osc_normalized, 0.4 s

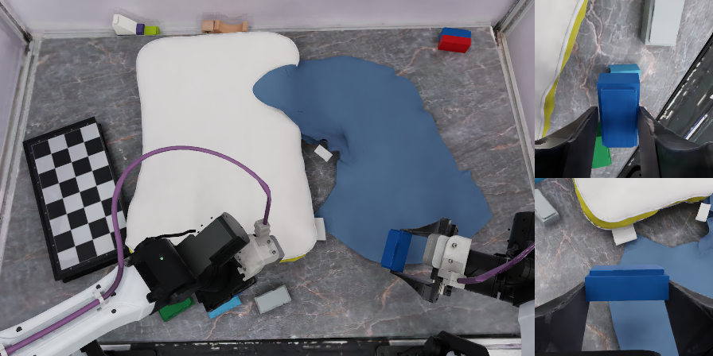R 178 -220 183, 36 85 -39, 93 -29 22, 63. L 136 71 76, 2 -38 -93, -89 -44 16, 31. Camera 57 -14 884, 34 1 -94, -2 -100 -1

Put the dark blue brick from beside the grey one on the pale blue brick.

[0.000, 0.000, 0.000, 0.000, 0.000, 0.000, 0.46, -0.021, -0.009, -0.042, -0.006, -0.002, -0.003, 1.00]
